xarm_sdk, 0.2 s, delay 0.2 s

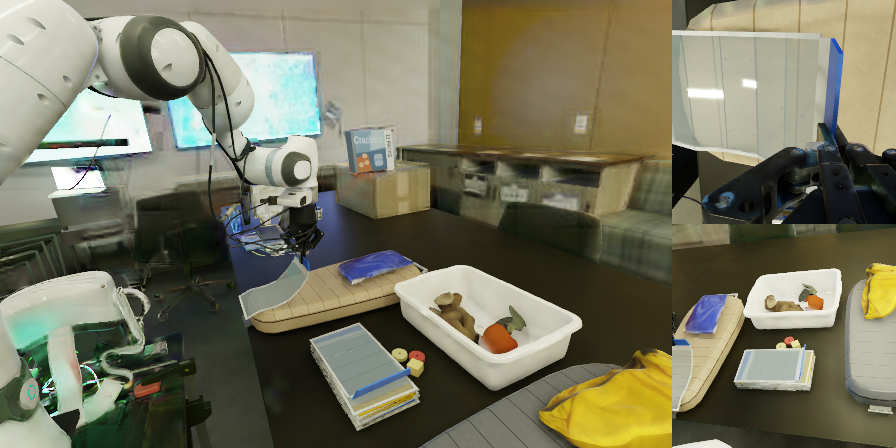R 526 427 169, -10 1 -99, 99 2 -10, 4. Camera 299 -452 546, 34 89 -29, 92 -38 -7
arm.set_servo_cartesian([525.7, 426.7, 169.0, -174.2, -0.5, 91.1])
arm.set_gripper_position(34)

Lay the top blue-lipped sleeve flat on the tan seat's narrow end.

arm.set_servo_cartesian([576.0, 433.7, 126.1, -178.5, 0.1, 91.8])
arm.set_gripper_position(2)
